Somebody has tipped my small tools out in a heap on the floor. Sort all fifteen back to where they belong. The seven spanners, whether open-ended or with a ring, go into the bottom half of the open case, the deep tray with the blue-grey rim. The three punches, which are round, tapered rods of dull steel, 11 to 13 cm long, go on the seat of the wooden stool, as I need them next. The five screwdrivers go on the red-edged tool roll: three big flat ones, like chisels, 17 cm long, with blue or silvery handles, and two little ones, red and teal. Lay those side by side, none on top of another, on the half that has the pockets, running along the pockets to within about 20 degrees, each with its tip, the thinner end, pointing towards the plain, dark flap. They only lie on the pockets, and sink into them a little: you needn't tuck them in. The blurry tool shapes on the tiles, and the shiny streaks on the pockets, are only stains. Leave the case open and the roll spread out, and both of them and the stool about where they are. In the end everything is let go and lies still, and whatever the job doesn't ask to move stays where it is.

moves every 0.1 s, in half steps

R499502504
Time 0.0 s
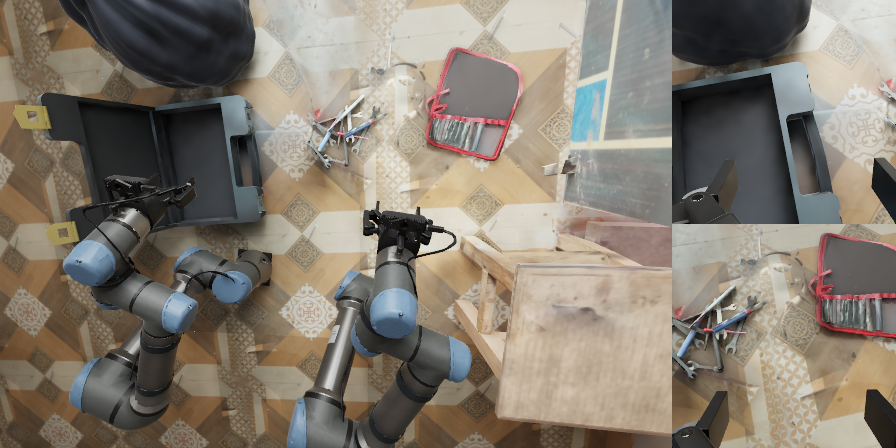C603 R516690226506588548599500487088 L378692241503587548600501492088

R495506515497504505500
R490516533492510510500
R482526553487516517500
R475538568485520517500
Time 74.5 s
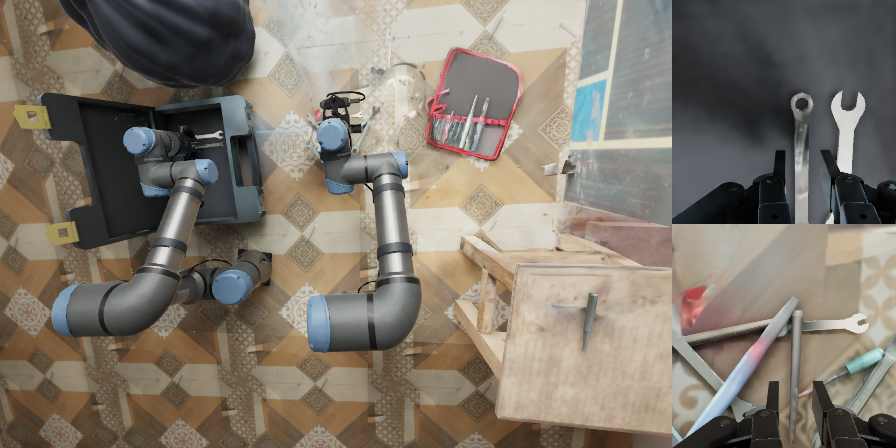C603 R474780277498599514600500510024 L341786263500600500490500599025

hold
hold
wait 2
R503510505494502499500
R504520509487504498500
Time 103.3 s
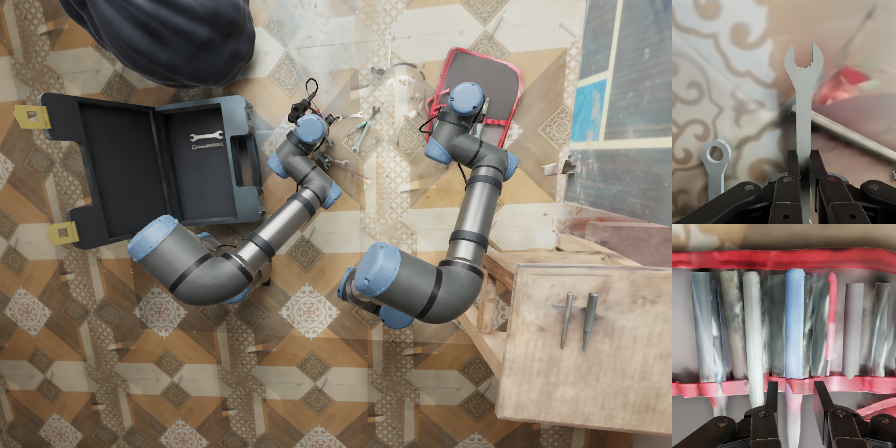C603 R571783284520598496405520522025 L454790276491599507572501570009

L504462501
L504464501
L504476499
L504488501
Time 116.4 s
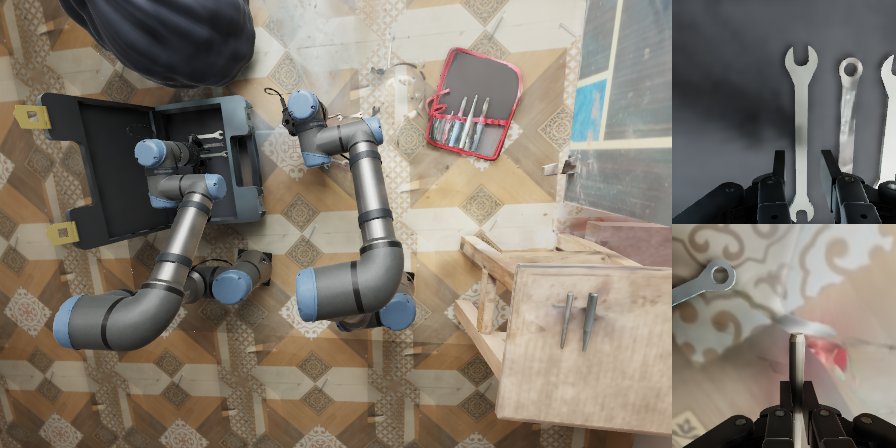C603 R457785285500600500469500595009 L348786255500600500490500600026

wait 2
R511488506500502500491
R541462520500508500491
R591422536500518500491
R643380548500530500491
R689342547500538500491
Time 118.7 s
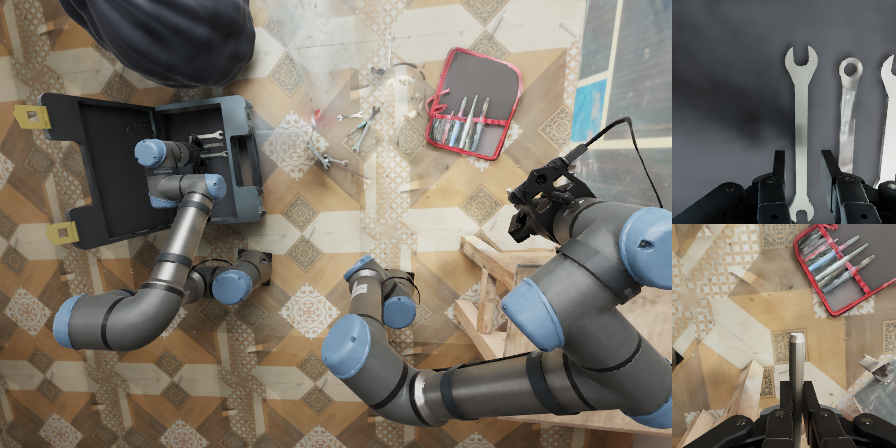C603 R574660226500600500574500567009 L348786255500600500490500600026

R497426386500528500491
R494456430500516500491
R496482468500508500491
R500494492
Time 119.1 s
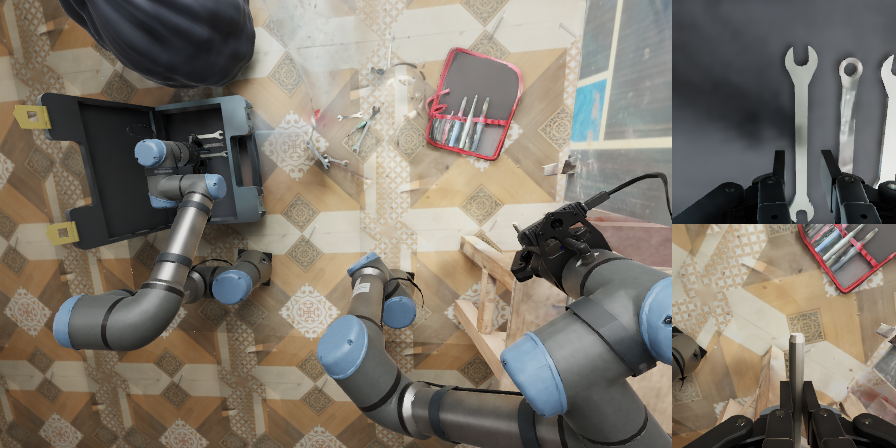C603 R573653214500600500580500559009 L348786255500600500490500600026

hold
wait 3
R508502488500506500491
R530506459500518500491
R559512419500536500491
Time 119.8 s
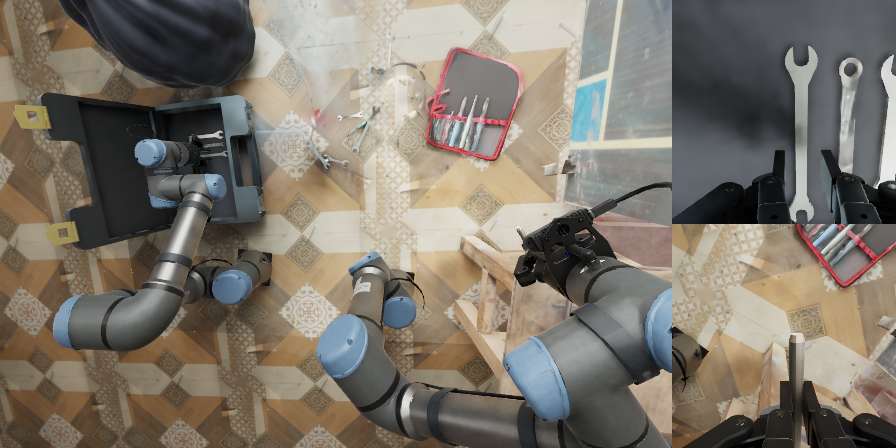C603 R577653210500600500584500554009 L348786255500600500490500600026

R576518382500552500491
R577524360500562500491
R564526352500564500491
R549526359500560500491
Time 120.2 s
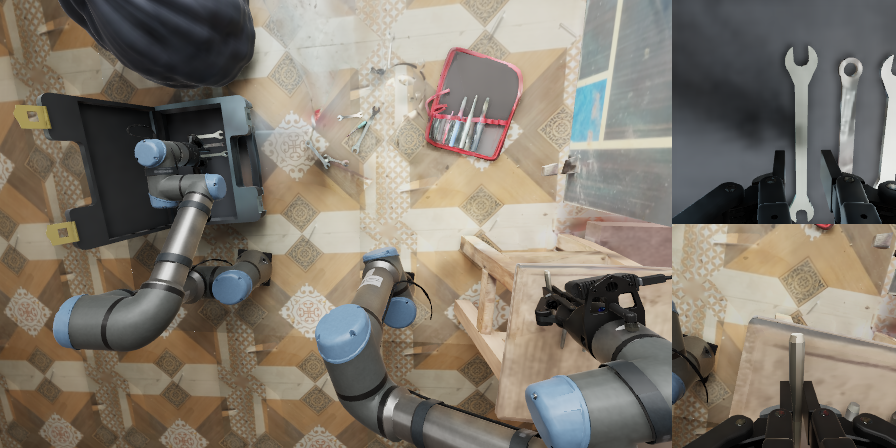C603 R589657186500600500598501520009 L348786255500600500490500600026

R530522386500550500491
R517516425500532500491
R505508466500514498491
R500502492
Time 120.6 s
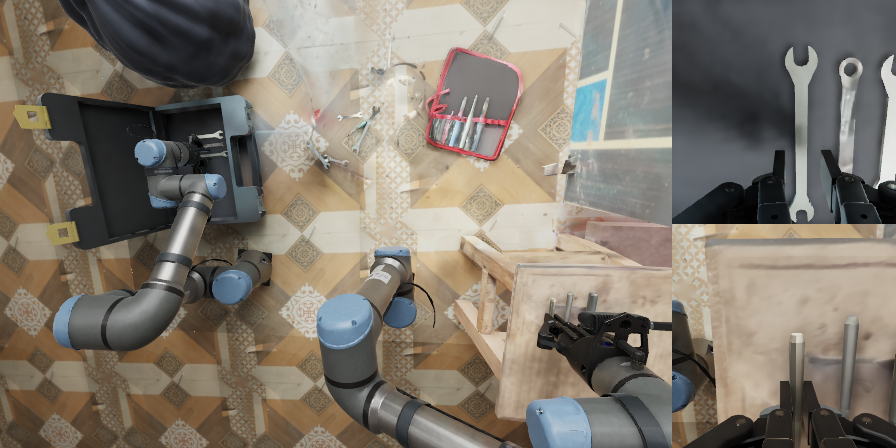C603 R593660173499600500600501501009 L348786255500600500490500600026

hold
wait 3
R500508500
R500514500
R500518500
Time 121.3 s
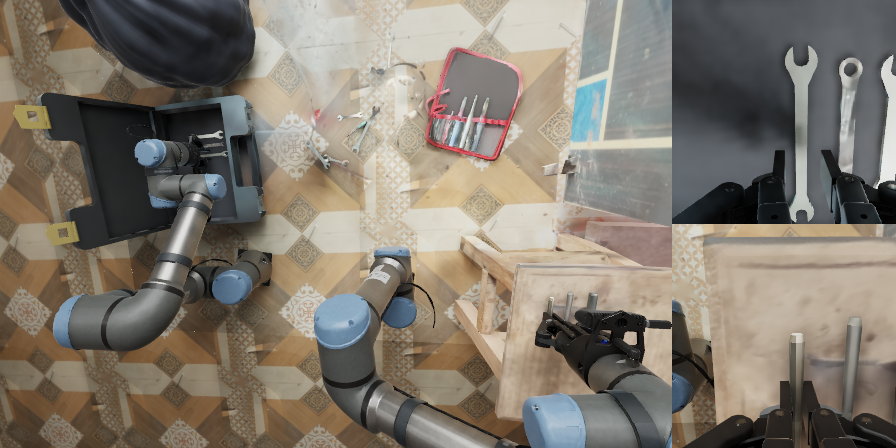C603 R592661173500600500600500501009 L348786255500600500490500600026

R500516500
R500514500
R500508500500500500514
R500502500500500500510
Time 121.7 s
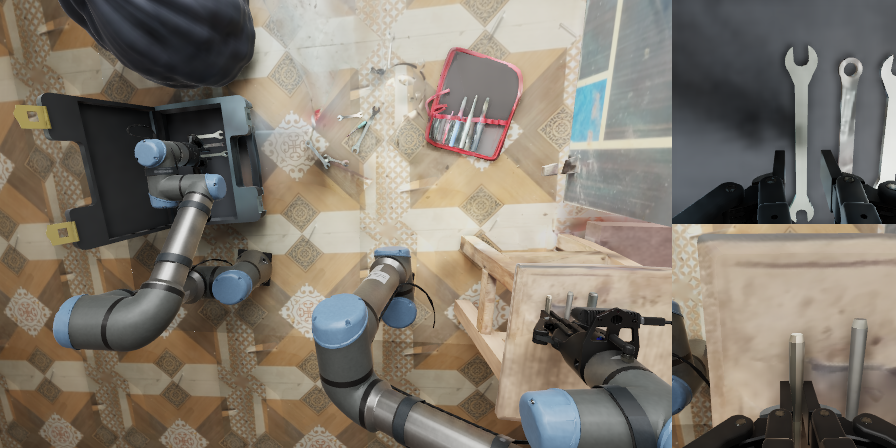C603 R592663173500600500600500501013 L348786255500600500490500600026

R500500500500500500510
hold
hold
hold
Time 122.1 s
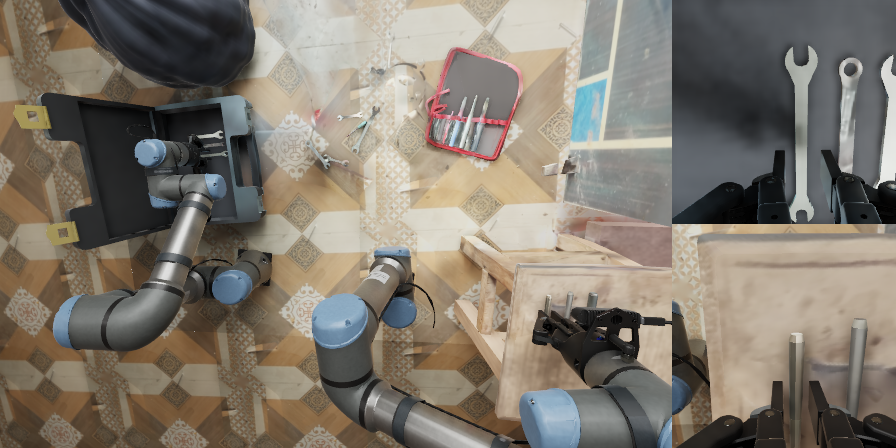C603 R592663173500600500600500501019 L348786255500600500490500600026

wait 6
R500488500500500500507
R500476500500500500507
R500466500500500500507
R500472500
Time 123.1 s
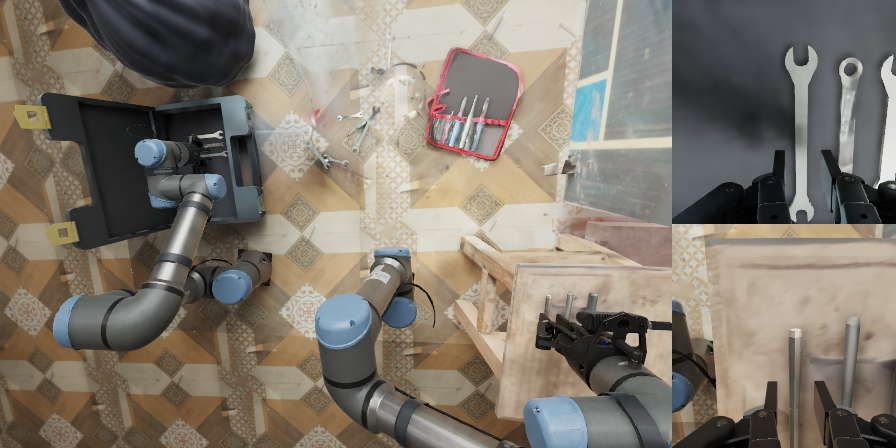C603 R592659173500600500600500501026 L348786255500600500490500600026

R500482500
R500494500
hold
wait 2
L515484505500504500500
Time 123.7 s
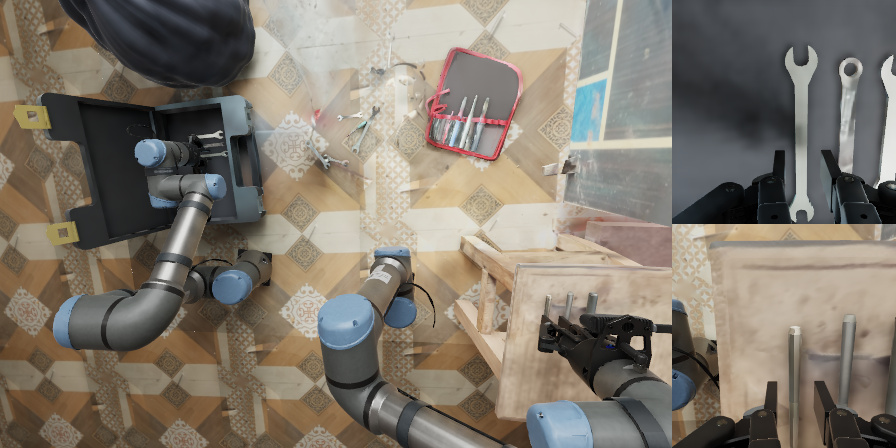C603 R592658173500600500600500501026 L348786255500600500490500600026

L553448512500518500500
L601400516500532500500
L628370508500542500500
L624370497502542500500
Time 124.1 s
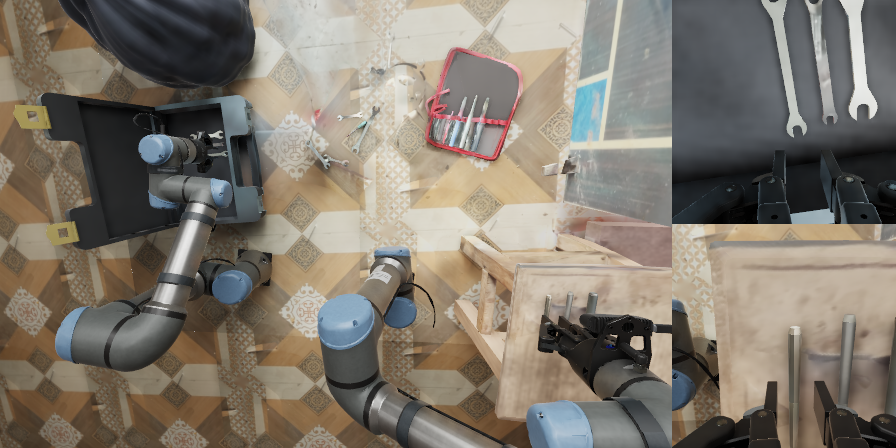C603 R592658173500600500600500501026 L366769257499600499509501600026

L588406490502530500500
L542454494500516500500
L510488498
hold
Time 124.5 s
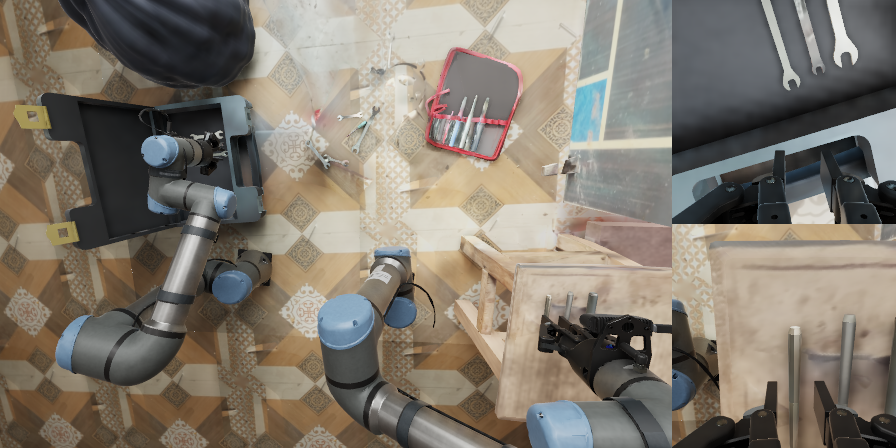C603 R592658173500600500600500501026 L374760256499600500520501598026

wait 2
L518506509500504498500
L570518524500518498500
L648538543499536496500
L717556545499554494500
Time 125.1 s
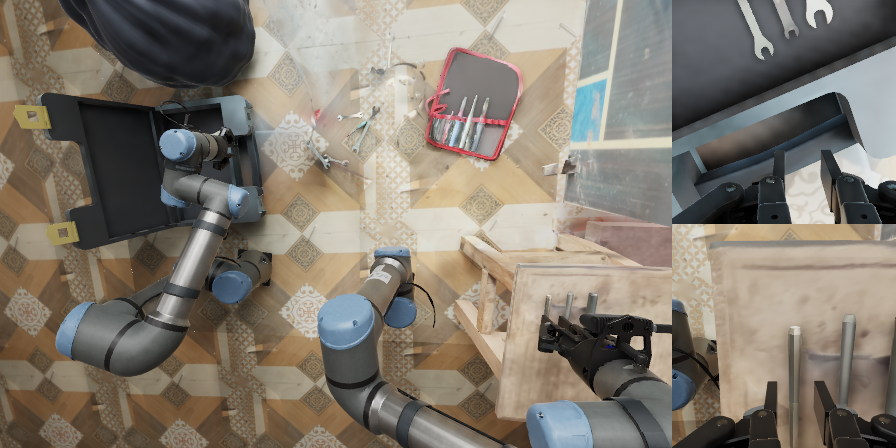C603 R592658173500600500600500501026 L390764260501600499533500594026

L761570530496564493500
L776576503494566493500
L763576477495562495500
L717566462497550496500
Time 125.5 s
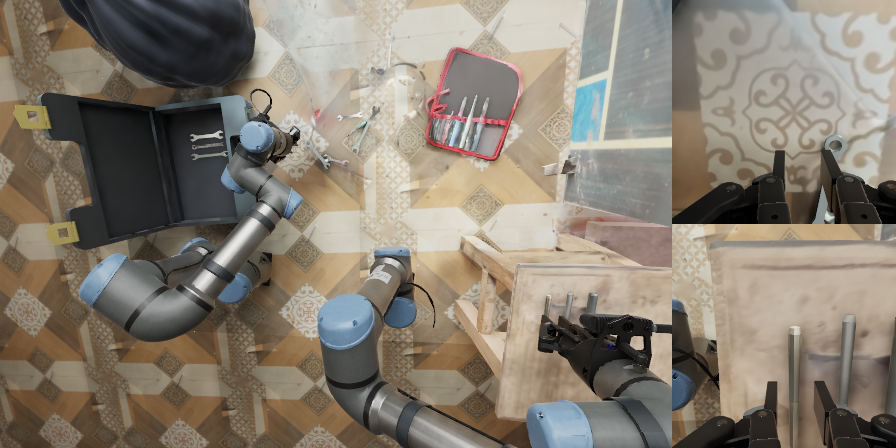C603 R592658173500600500600500501026 L437777261504600496566501575026

L642544465497534496500
L563520481500516498500
L515506495
hold
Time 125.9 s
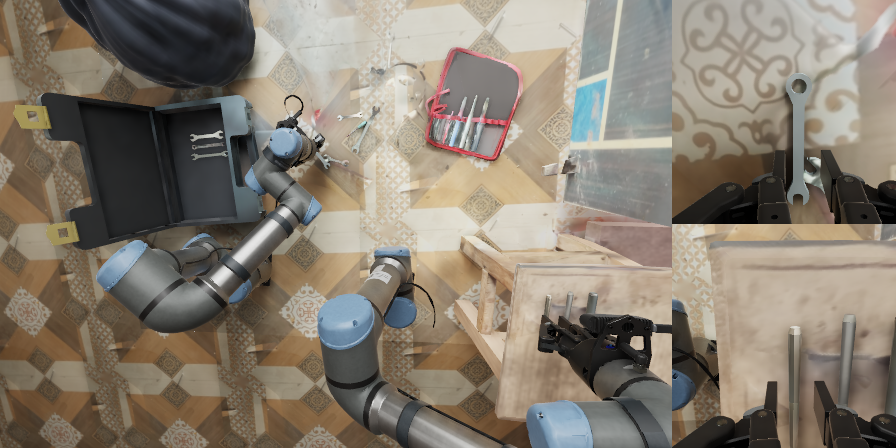C603 R592658173500600500600500501026 L450781258505600495574500567026

hold
hold
L502512498
L502524498
L502534498
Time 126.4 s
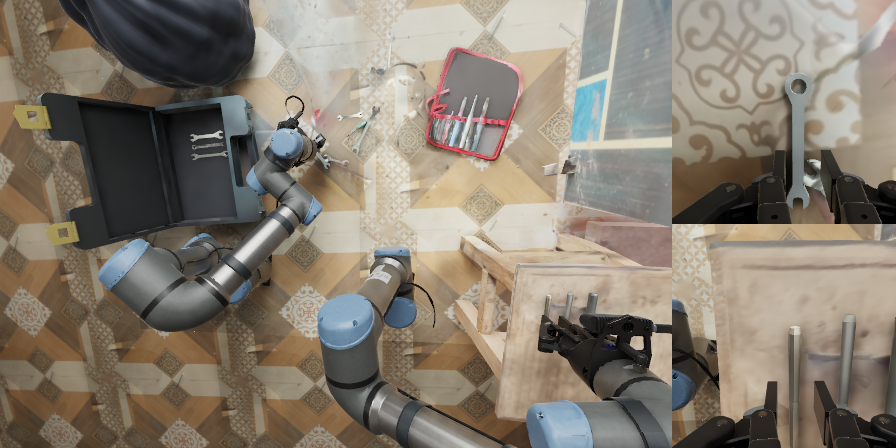C603 R592658173500600500600500501026 L450784257505600495574500567026

L501536496500500502500
L501532496
L502530498
L500528500
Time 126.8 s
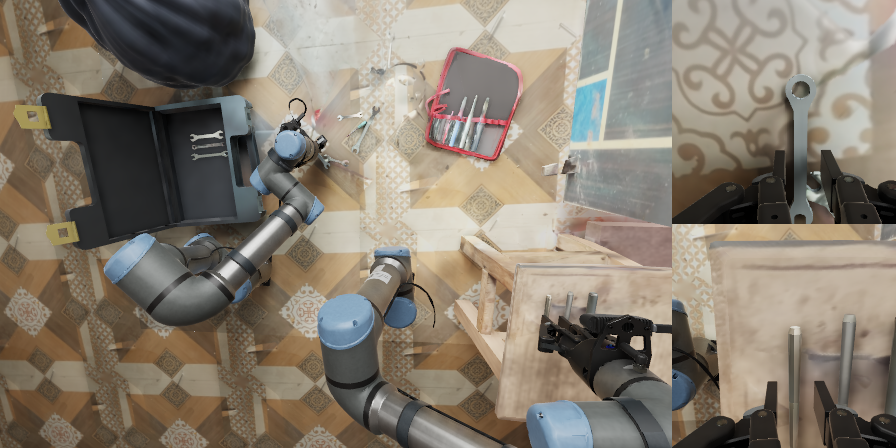C603 R592658173500600500600500501026 L450789257504600495574500567026

L500530498
L500528498
L502520498
L502510498500500502475
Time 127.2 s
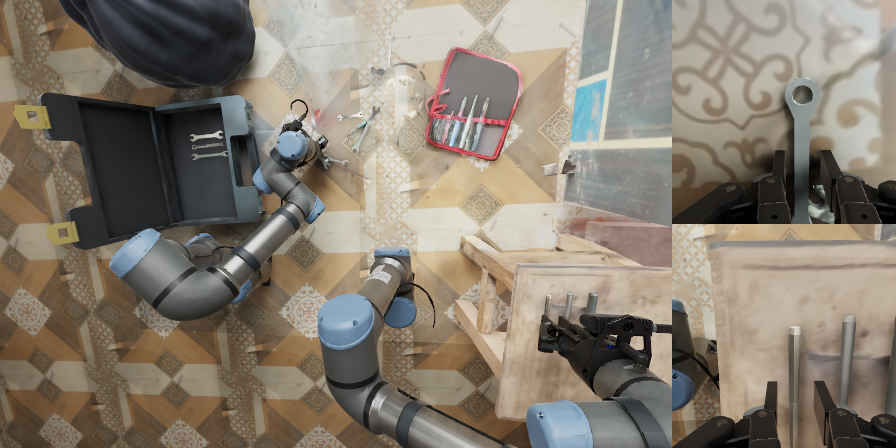C603 R592658173500600500600500501026 L450793257504600495574500567025

L500502498500500502475
L498502498500500500476
L498500500500500500490
L500500500500500500490
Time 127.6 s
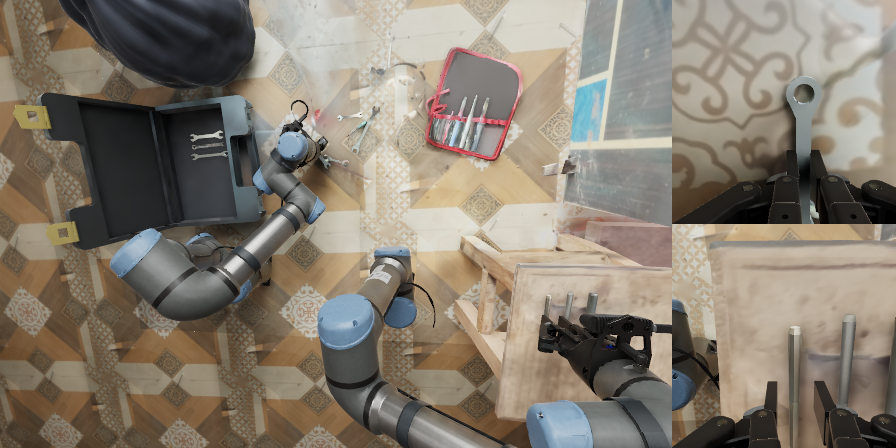C603 R592658173500600500600500501026 L450793257504600495574500567010

L500500500500500500490
hold
hold
hold
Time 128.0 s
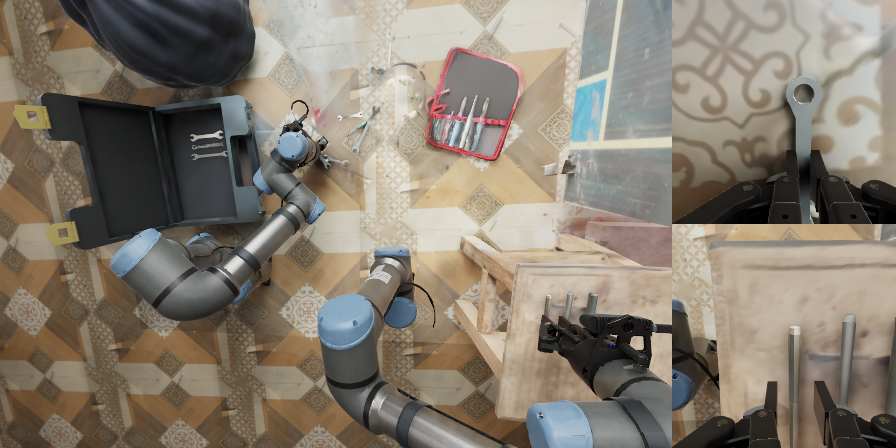C603 R592658173500600500600500501026 L450793257504600495575500567010

hold
L498488500
L498476500
L498466502
L501464504
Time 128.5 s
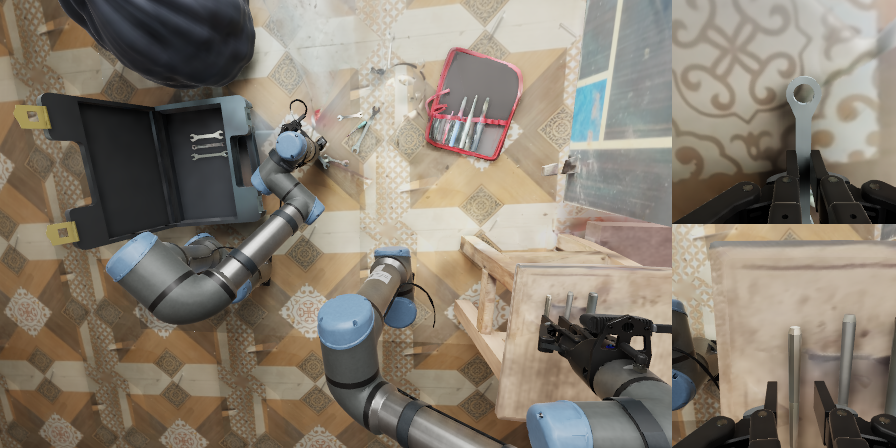C603 R592658173500600500600500501026 L450790256504600495574501567010

L501464504
L502466502
L502478502
L502488502
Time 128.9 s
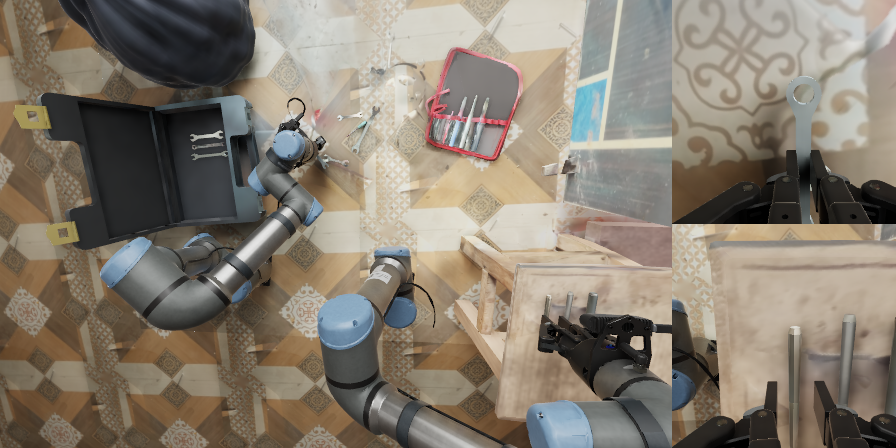C603 R592658173500600500600500501026 L450785257504600495574501567010

L502496502
L502498502
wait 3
L481488508500496500490
L426462525500482502490
L343424542503464504490
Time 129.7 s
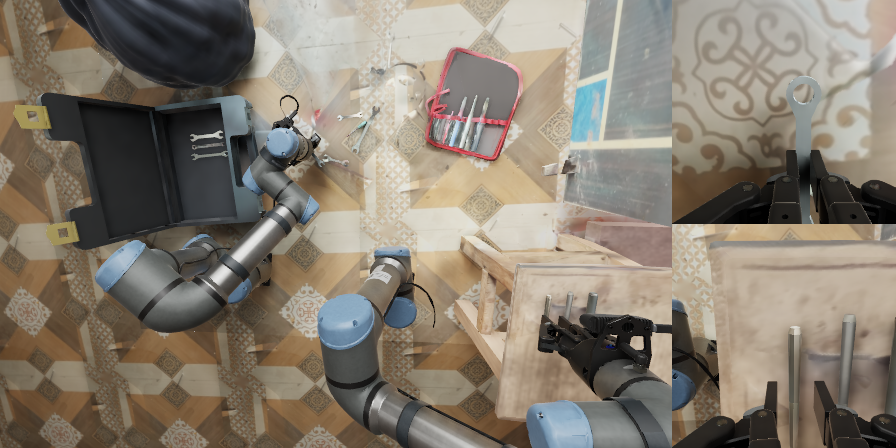C603 R592658173500600500600500501026 L442781259503600496570501571010

L268392543503446504490
L216374519503436504490
L306418501500456502490
L303418475503454504490
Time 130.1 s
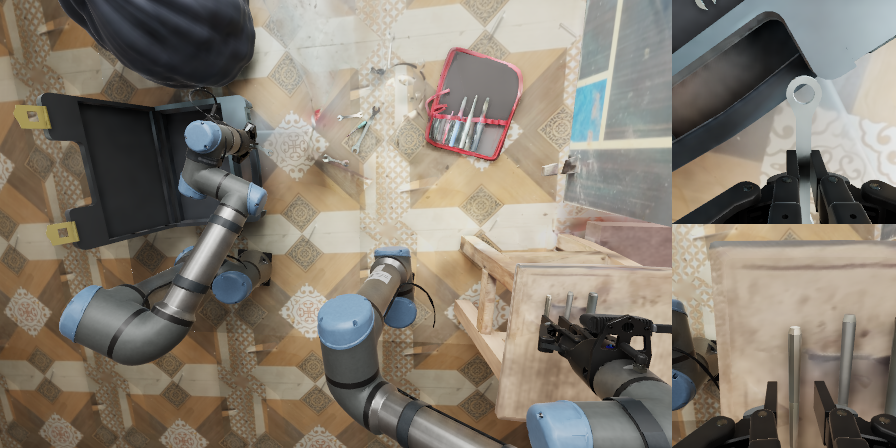C603 R592658173500600500600500501026 L402762263503600498544500590010

L295418446501452504490
L314424450501456504490
L351438439500464502490
L377450437501468504490
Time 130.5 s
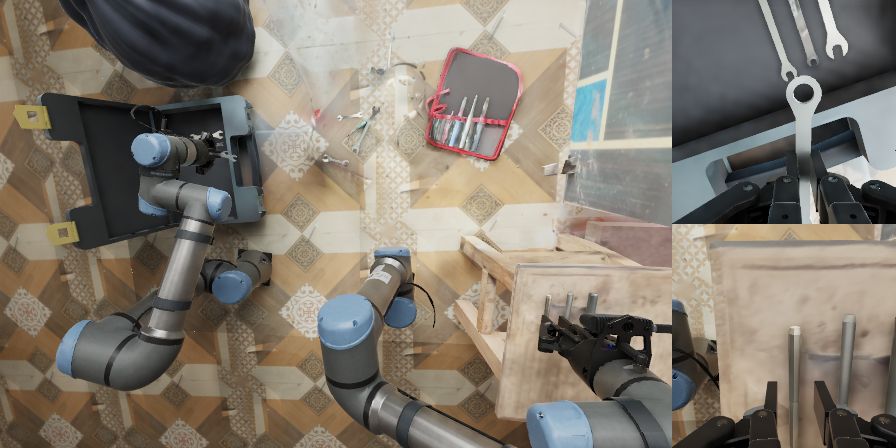C603 R592658173500600500600500501026 L375752256501600499523501597010

L374448434503466504490
L446480466500484502490
L487498488
hold
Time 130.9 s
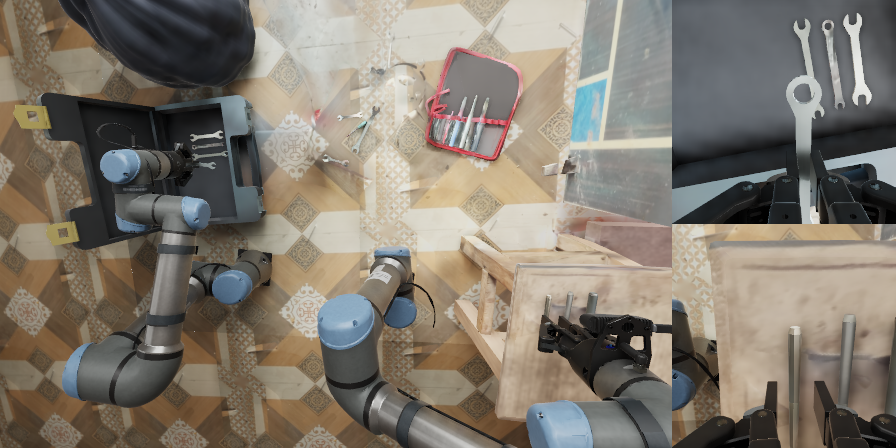C603 R592658173500600500600500501026 L360745248500600500509500600010

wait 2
L496514501
L487546509498494500490
L475592515500490500490
L464632515500484500490
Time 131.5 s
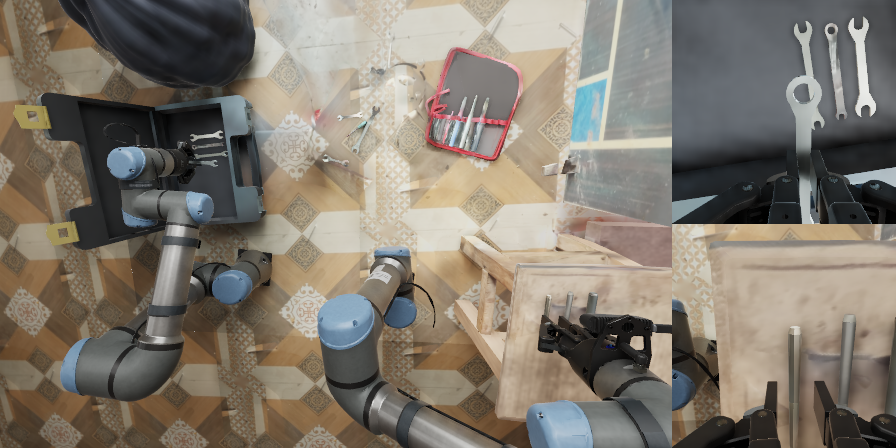C603 R592658173500600500600500501026 L357755249500600500505500600010

L456652505500482500490
L456654493498480500490
L457642480498480500490
L465614477500484500490
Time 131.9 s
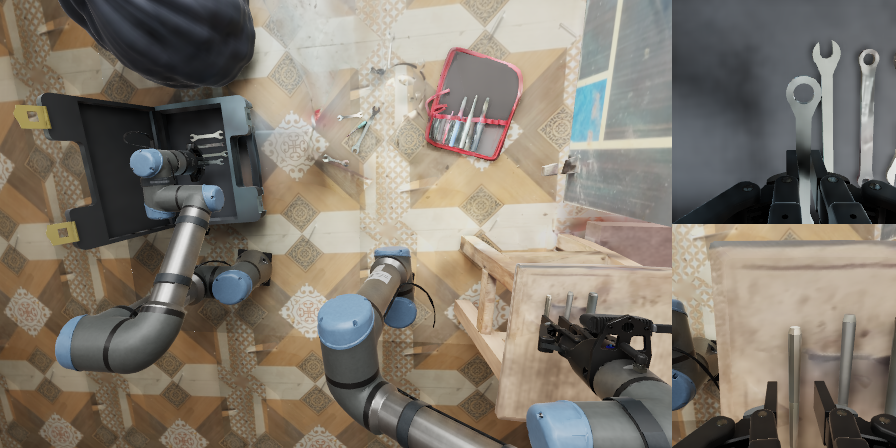C603 R592658173500600500600500501026 L349781248500600500493500600010

L476574480500490500490
L490534490
L497510496
hold
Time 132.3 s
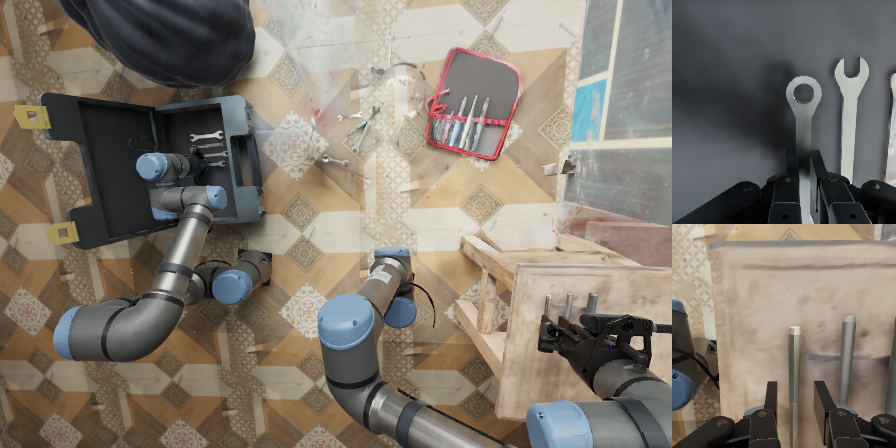C603 R592658173500600500600500501026 L347788246500600500490500600010

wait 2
L500508498
L500516500
L500520500
L500518500
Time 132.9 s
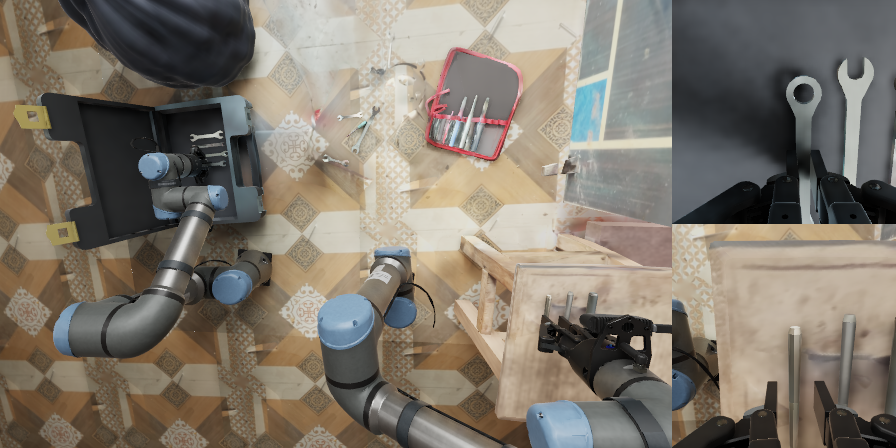C603 R592658173500600500600500501026 L347790246500600500490500600010

L500512498
L500508500500500500514
L500502500500500500509
L500502500500500500509
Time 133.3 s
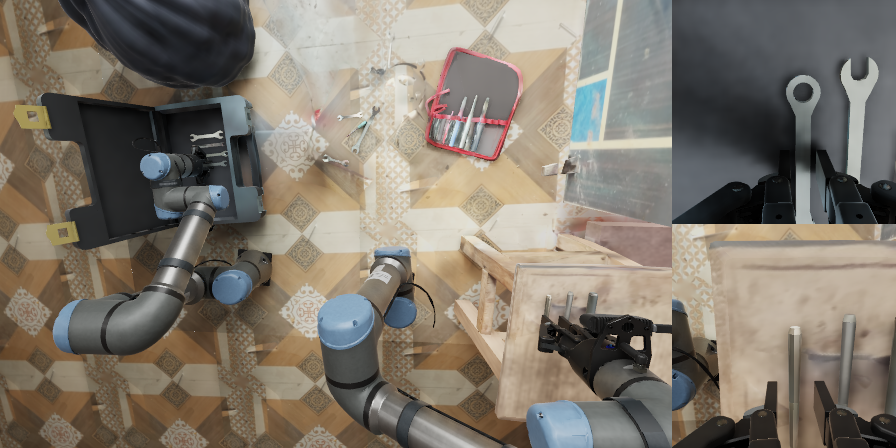C603 R592658173500600500600500501026 L347791246500600500490500600019

hold
hold
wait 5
L500488500500500500506
L500476500500500500506
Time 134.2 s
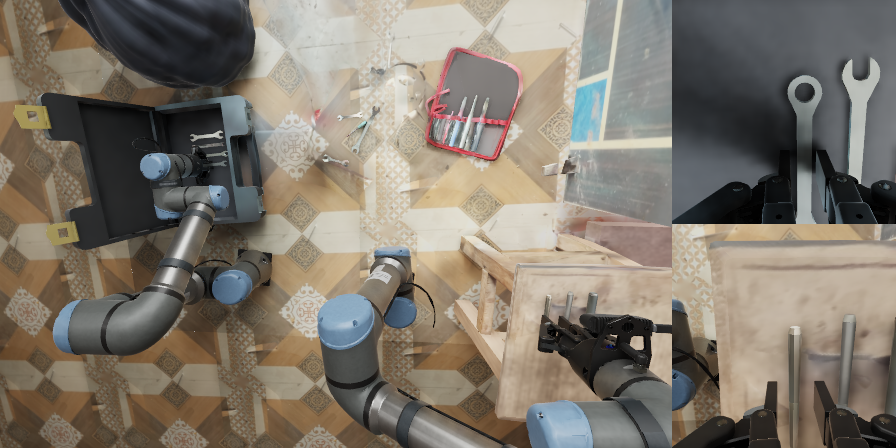C603 R592658173500600500600500501026 L347791246500600500490500600019

L500464502500500500505
L500466502
L500478502
L500490502
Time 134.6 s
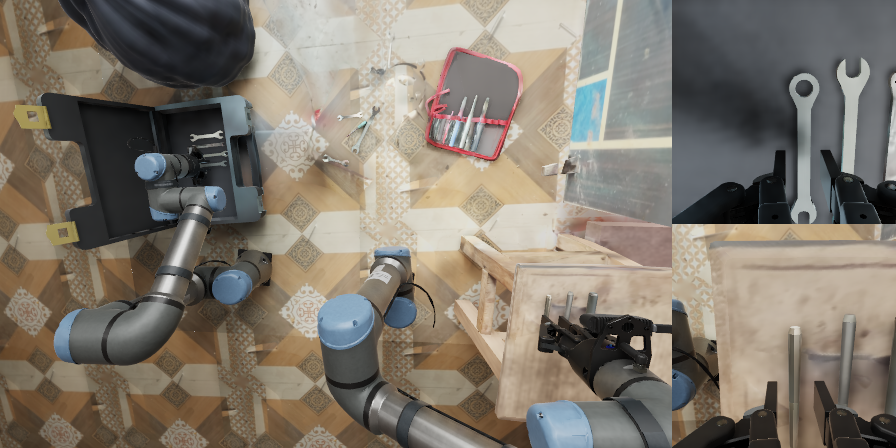C603 R592658173500600500600500501026 L347786246500600499490501600025

L501498504
L501498504
hold
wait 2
L520476510500496500500
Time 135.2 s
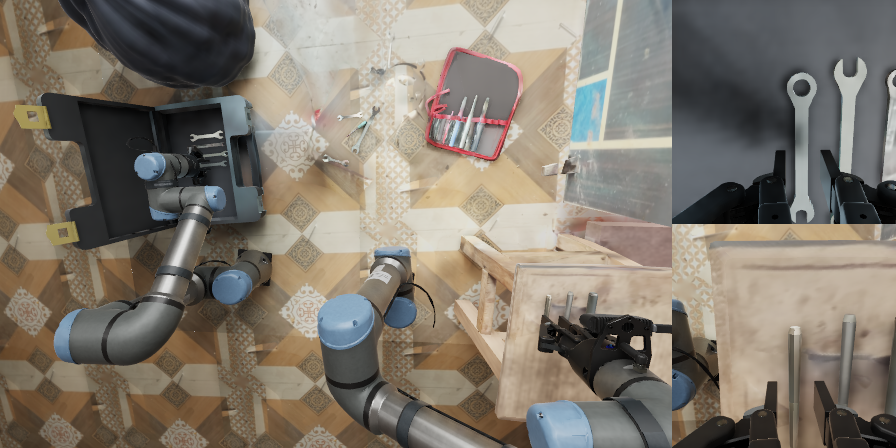C603 R592658173500600500600500501026 L347786246500600500490500599025

L563418528500490500500
L603364536500484500500
L597368527502486500500
L555428509502492500500
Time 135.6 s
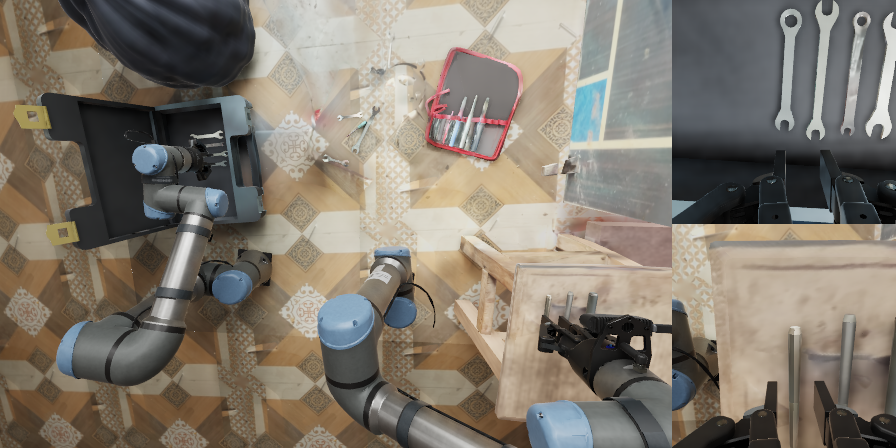C603 R592658173500600499600500501026 L362766251500600500482500598025

L515480501
hold
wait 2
L518500519
L569498568
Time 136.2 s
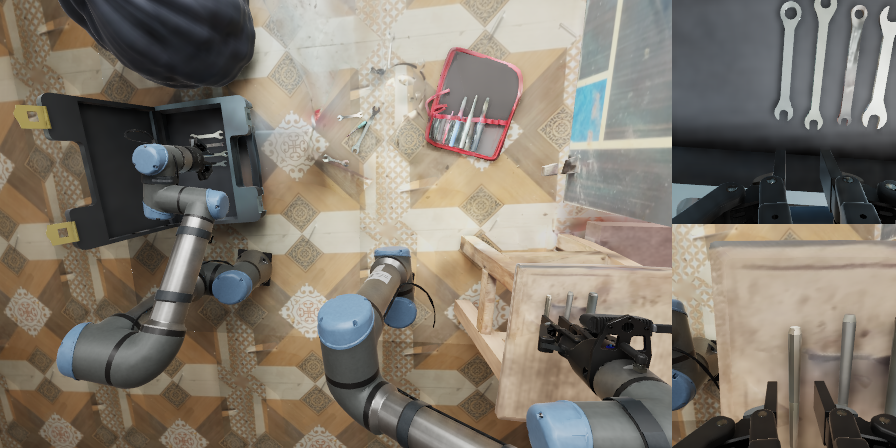C603 R592658173500600499600500501026 L365765253500600500482500598025

L651500630500502500500
L740510674498504500500
L681512618
L727524611498504500500
